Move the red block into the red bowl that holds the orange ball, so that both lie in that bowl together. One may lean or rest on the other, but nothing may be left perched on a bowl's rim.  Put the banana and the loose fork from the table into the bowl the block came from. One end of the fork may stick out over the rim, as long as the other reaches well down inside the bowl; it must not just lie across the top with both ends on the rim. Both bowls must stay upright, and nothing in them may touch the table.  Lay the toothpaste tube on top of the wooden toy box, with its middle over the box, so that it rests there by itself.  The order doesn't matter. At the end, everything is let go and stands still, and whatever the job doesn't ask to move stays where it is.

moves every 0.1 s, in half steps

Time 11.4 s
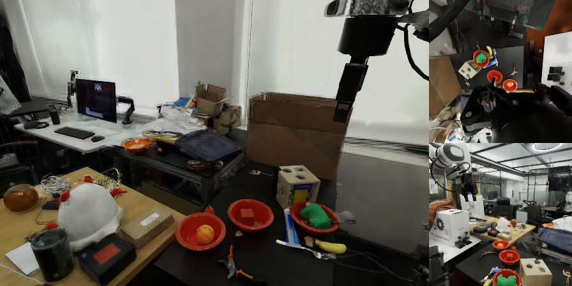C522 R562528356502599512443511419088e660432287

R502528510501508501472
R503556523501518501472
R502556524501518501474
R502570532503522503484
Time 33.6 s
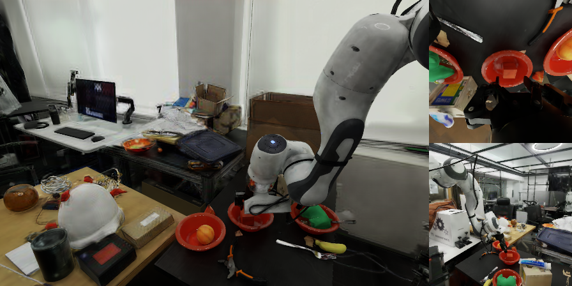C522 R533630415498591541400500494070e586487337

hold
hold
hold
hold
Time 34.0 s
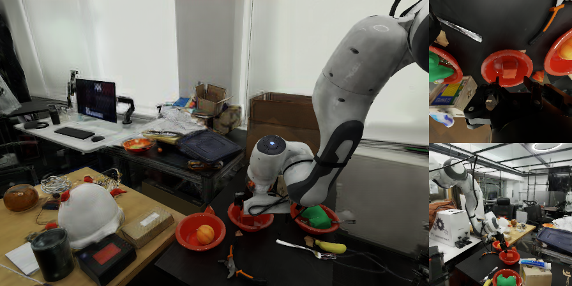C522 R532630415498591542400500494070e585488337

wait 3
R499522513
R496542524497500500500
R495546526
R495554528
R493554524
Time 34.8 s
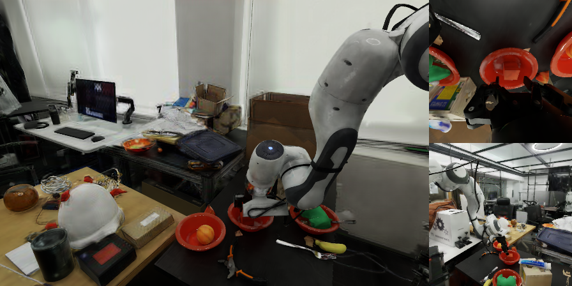C522 R533635419498591542400500495070e585493339

R492550520
R490538513
R489532512
R490526510
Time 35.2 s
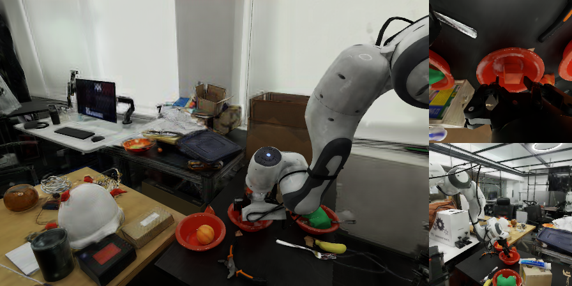C522 R533641421498590543400500495070e585499341

R492524509
R494524509
R494524509
R496524507
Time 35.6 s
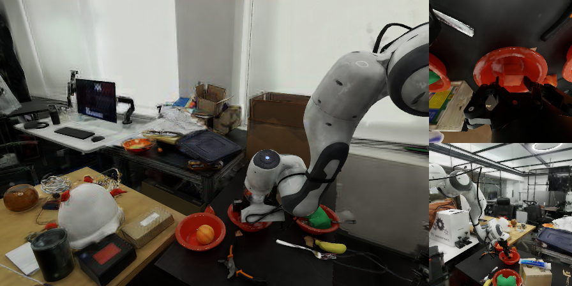C522 R532643422498590543400500494070e585501342

R494522506
R494516503
R496512501494500500500
R496508499494500500500
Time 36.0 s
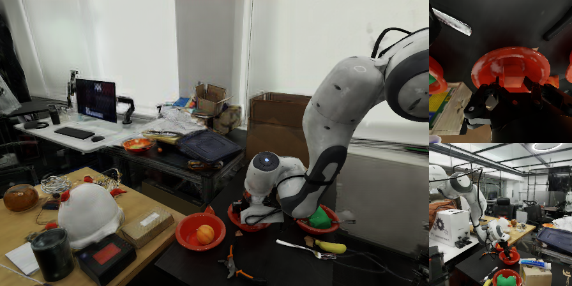C522 R532645423498590543400500494070e585503343

R499506499494500500500
R499506499
R499506499
R499504499
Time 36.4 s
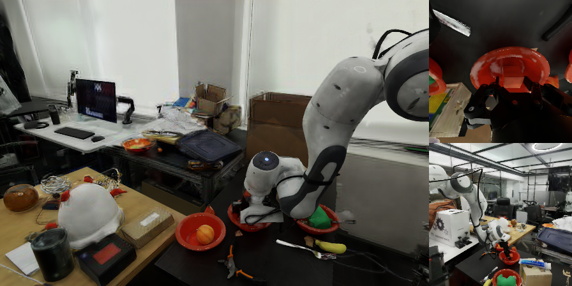C522 R532645423497591542400499494070e586504344

hold
hold
hold
hold
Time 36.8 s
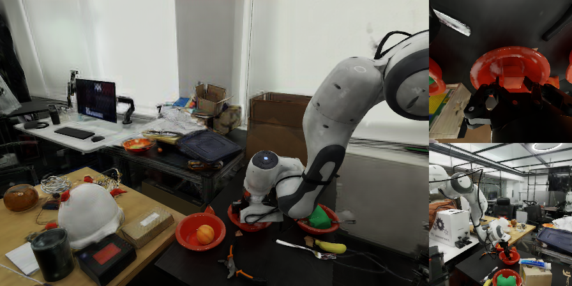C522 R531646423497591541400500494070e586504344

hold
hold
hold
R500500500500500500460
R500500500500500500460
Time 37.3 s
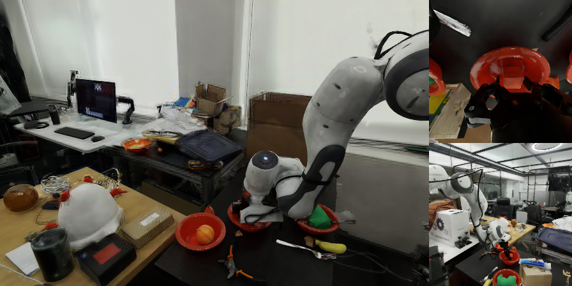C522 R531646423497591541400500494062e586504344

R500500500500500500460
R500500500500500500460
R500500500500500500460
R500500500500500500460
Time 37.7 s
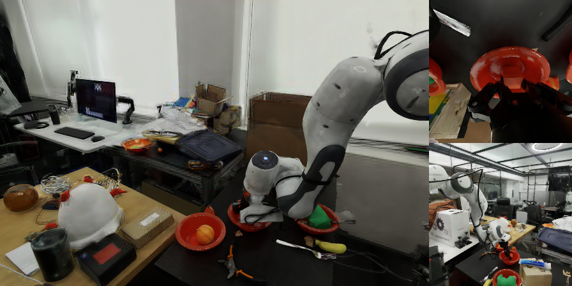C522 R531646423497591541400500494048e586504344

R500500500500500500460
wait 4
R500470500
R500440500
R501410499
R506388497
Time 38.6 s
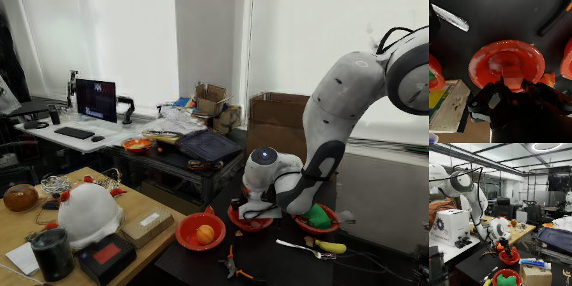C522 R530641425496591542400499493048e586501344

R513406490
R518434481
R521464476
R521484476
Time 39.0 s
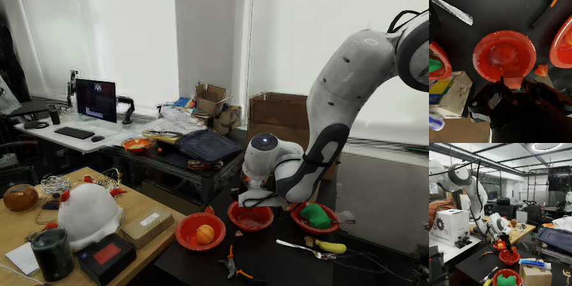C522 R530632425497591542400499494048e588493343

R518490478
R514488483
R510484487
R506484491
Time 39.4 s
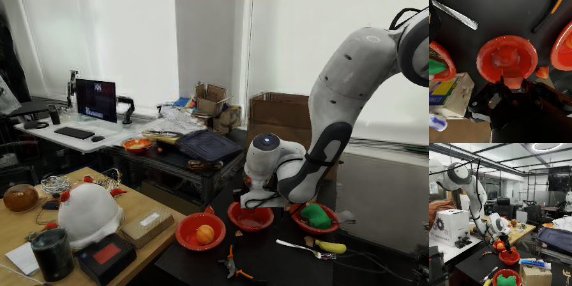C522 R531632423497591541400500494048e588492343

R503488494
R501494499
hold
R500504503
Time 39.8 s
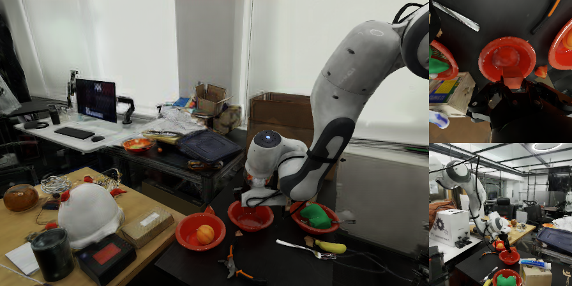C522 R532630422498592540400500494048e588490343

R499506504
R499504504
R499504504
R499504504
R499504504
R499504504
R499504504
R499504504
R499504504
R497504506
R496502504
R496502504
